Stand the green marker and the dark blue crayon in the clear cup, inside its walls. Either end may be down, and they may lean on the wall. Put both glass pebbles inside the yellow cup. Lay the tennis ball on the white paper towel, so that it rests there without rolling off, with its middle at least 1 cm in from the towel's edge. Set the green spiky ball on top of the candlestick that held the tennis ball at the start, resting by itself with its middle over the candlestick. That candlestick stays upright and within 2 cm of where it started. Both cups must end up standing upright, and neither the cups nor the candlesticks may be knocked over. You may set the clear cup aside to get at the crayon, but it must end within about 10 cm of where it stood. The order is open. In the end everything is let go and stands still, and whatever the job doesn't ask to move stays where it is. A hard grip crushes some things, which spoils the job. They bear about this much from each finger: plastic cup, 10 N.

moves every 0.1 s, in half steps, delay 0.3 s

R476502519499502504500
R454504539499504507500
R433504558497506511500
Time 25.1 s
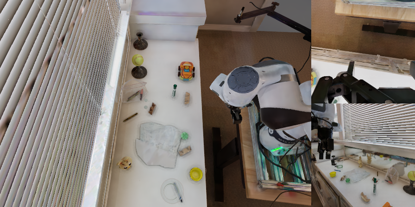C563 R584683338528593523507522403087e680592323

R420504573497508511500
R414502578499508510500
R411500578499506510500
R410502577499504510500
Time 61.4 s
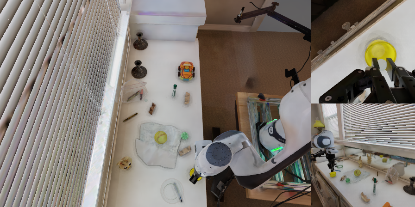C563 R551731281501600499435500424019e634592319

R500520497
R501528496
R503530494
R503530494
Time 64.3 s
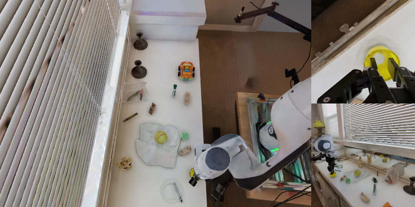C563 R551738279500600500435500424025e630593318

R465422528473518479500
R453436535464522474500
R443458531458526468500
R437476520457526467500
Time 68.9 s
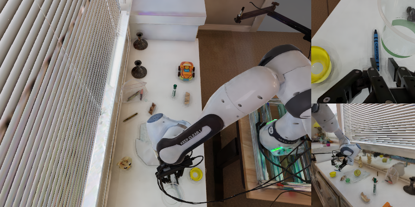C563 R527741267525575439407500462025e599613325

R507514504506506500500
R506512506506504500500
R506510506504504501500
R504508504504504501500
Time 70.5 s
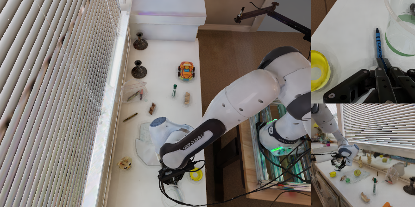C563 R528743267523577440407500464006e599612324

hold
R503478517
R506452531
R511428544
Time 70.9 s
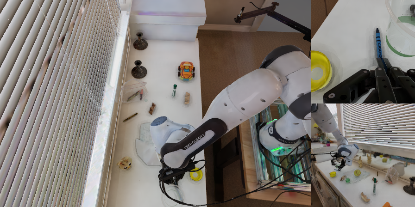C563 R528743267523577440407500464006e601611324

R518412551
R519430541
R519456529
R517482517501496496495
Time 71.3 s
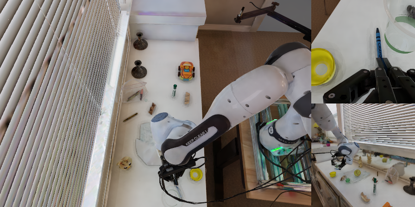C563 R527734272521577440406498466006e605608325

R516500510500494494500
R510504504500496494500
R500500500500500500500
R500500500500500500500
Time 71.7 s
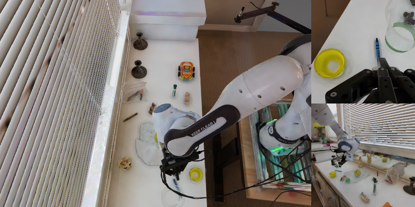C563 R530730274521577440406499465000e608604326

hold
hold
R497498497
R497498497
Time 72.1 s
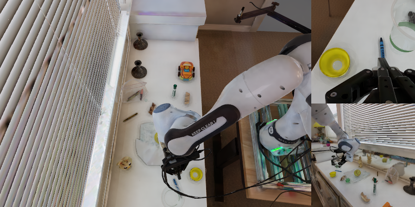C563 R531730275523577440406500465000e609604326

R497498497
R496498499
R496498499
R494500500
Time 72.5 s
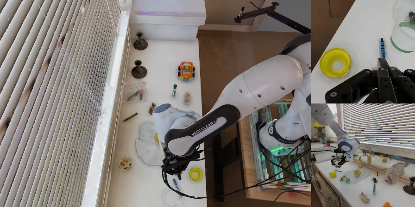C563 R531730274523577440407500464000e609604326

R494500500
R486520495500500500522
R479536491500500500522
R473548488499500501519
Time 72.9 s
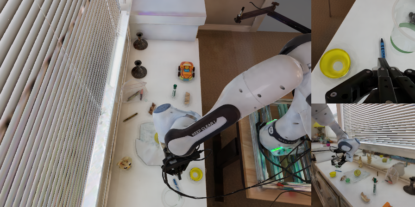C563 R531730274523577440407500464000e608605326

R470554485499500501510
R471550487
R478544485
R481538485
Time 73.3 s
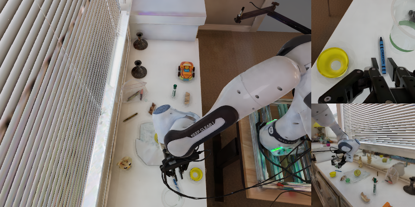C563 R529734274522577440406500465022e606606326

R486534486
R487532485
R488532486
R488528486
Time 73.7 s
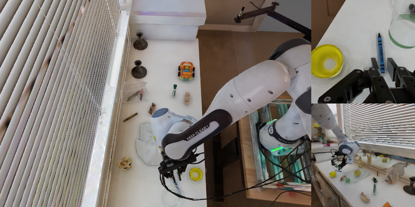C563 R529738273523577440406501465022e603608326

R488528489
R488528489
R487524490
R486520489
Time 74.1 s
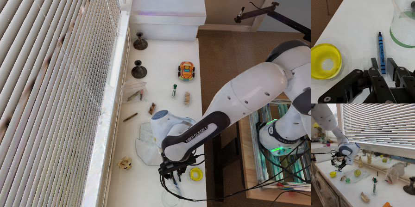C563 R529740272523577441406501465022e602609326

R486516489
R486516489
R487514490
R488516489
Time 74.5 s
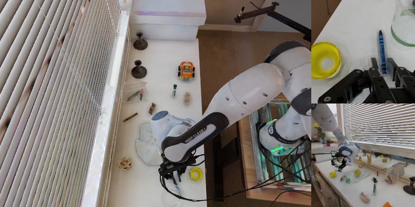C563 R529741272523577441406501465022e602610326

R490514490
R491510492
R493506496
R496500499
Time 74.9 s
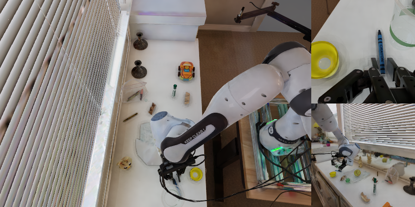C563 R528742272523577441407500464022e601611326

R499496501
R500496503
R503496503
R504496501
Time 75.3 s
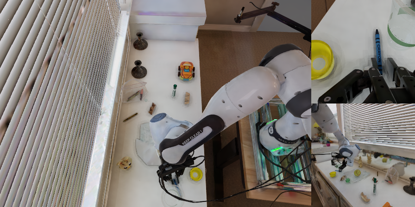C563 R527743271522577440407499464022e599612325

R504496501
R506496500
R504496501
R504496501
R504496501
R504496501501500499477
R504496501501500499477
R504496501501500499480
R504496501501500499491
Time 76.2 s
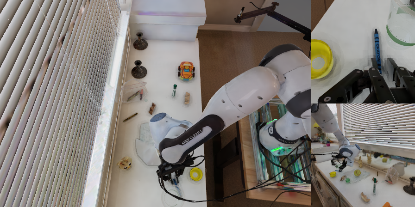C563 R527743271522577440406499465019e599612325

R504498501500500497493
R507498501500500497493
R504500501500500497493
hold
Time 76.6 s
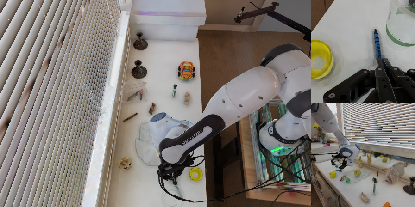C563 R527743271522577440407499464006e600612325

hold
hold
hold
R504478510
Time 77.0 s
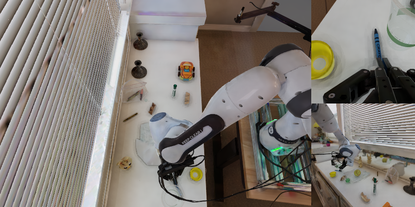C563 R527743271523576440407500464006e600612325

R507456518
R508444524
R511440527
R512450525
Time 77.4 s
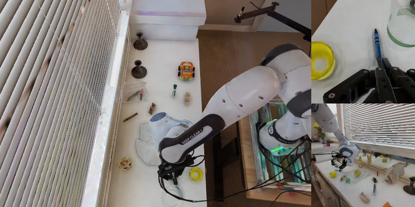C563 R527741271523576439406500465006e601611325

R513460524
R510478518
R509492514
R507500510
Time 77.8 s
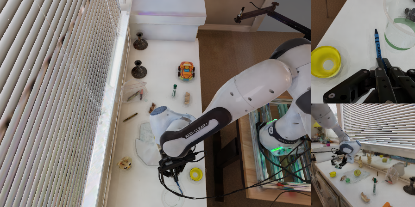C563 R528733274522576439406499465006e605607326

R506504508
R503504508
R503504508
R502502507
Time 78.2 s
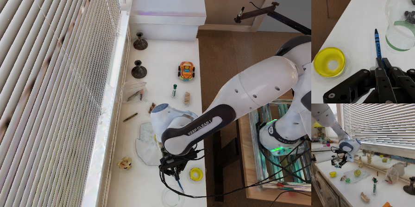C563 R529731274522576439406500465006e607606326

hold
hold
hold
hold
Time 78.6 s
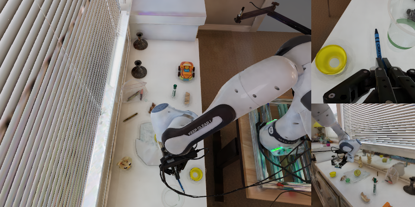C563 R529732276523577440406500465006e607606326

hold
hold
hold
hold
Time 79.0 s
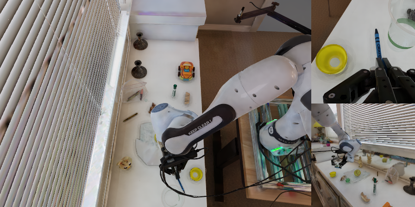C563 R529732275523576440407500464006e607606327

R506474511514498508493
R513448524527494515493
R518422528537492522493
R520404525543490527493
R520396514547490531493
R516396507550490531493
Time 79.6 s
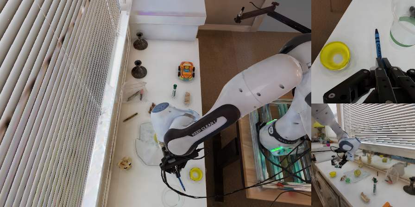C563 R530726279521584450408500461006e614601325

R505402491549490530493
R497406480547490531493
R484416462545490532493
R475424451543490530493
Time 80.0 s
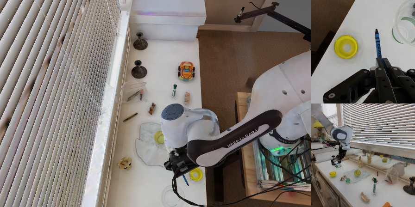C563 R532712280513595472411499455006e626595323

R465440436542488529493
R453450428543488527493
R460470443530492518493
R459488442526492514493
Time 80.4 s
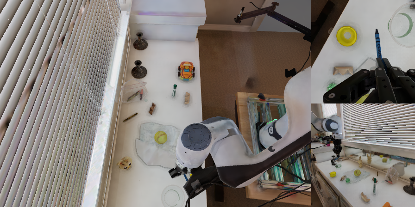C563 R531699276498600497414497450006e635591320

R453504444526492511493
R451512445526492511493
R458514446519494507493
R463518448513496504493
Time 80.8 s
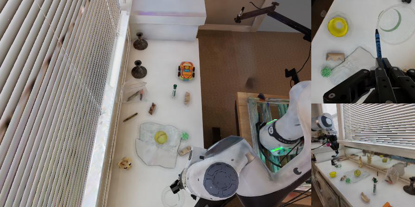C563 R527694269486598516416497445006e634592317

R468518455511496503493
R469516460511496503493
R472516460510496501493
R475516460510496501493
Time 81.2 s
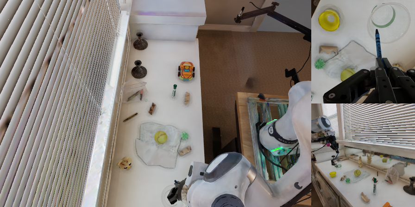C563 R523695264481595524417498444006e630594314

R476516461508496500493
R476518461508496500493
R479516464506496500493
R482514469
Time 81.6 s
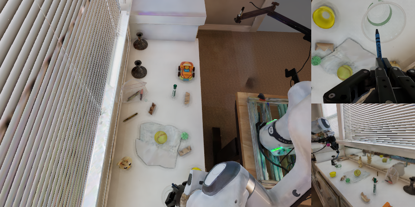C563 R522696262478593529418499443006e627596312

R485512475
R488510478
R490510479
R491510480
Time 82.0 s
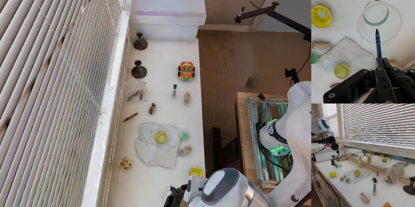C563 R520697260477592531418499443006e625597311

R494510486
R494506494
R497502500
R499498504
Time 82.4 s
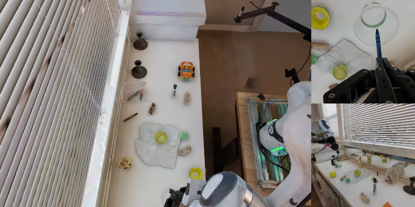C563 R519698258478593530418500442006e623598310

R502496504
R503496503
R504496501
R504498501
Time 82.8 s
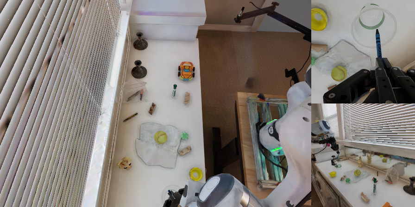C563 R519699258478593531418500442006e622599309

R504498501
R504498501
R503498503
R503498503
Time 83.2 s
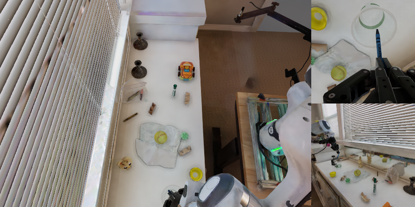C563 R519698258478593531419500442006e622599309

R503528503
R503558500
R501586499
R497578494
R494582494
R493576493
R494570492
R496566493
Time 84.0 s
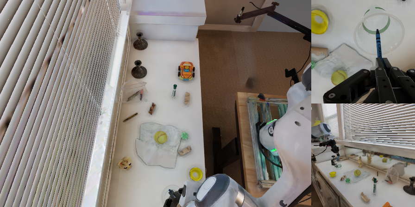C563 R520709258480593531419502441006e619600308

R496558493
R496548493
R496540493
R496536493
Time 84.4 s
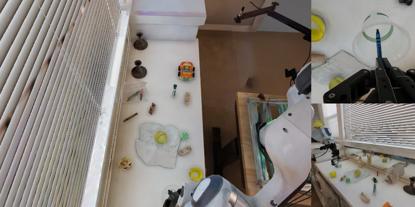C563 R520716259480593532419502441006e617602307

R498534493
R498534493
R498536493
R498532493
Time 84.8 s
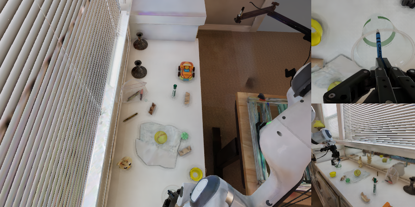C563 R520720259480593532419502441006e615603306

R497526494
R497520494
R496516493
R497516492
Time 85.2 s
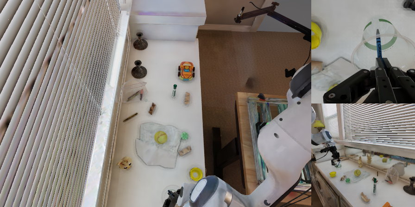C563 R520722259480593532419502441006e614604306

R497516492497502506514
R498514496497502503510
R500510497499500501510
R499506499
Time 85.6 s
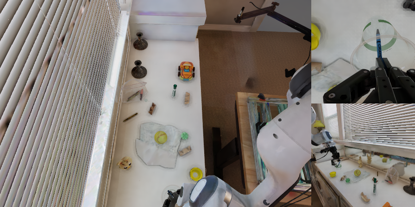C563 R520723258478593531419501441011e614604306

hold
hold
hold
hold
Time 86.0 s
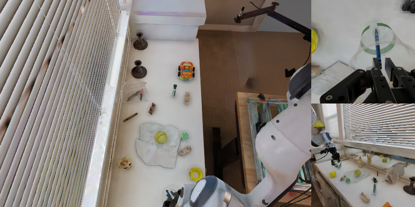C563 R520724258478593531419500441016e614604306

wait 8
R500468500
R500438500
R504414531499498499500
R510400562497496494500
R520418589496496490500
R531444604494496489500
R539468607493494487500
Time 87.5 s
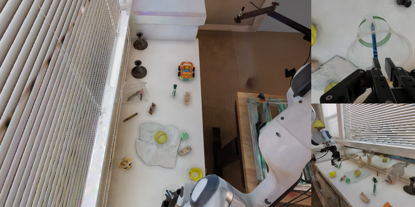C563 R517714261476592530420498440016e618601309

R539482601493494487529
R538486597490492488529
R535484594488492489526
R535484594488492492516
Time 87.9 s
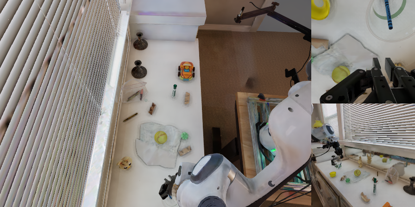C563 R518709277479594528421501439024e624596315

R533482593488492492506
R533484593488492492500
R532486591488492492500
R532488591488492492500
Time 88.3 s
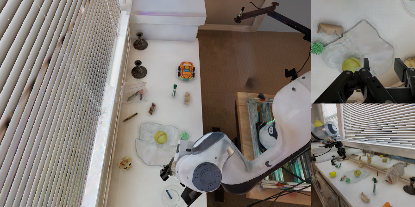C563 R519707291482595525423502437046e629594319

R530490590488492492500
R529490588488492492500
R527492587488494492500
R525492587487494493500
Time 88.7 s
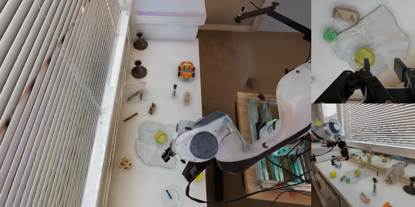C563 R521706306484596521425502434045e635591323

R525494587489492495500
R523494586489492495500
R523494586489492495500
R522494584487492493500
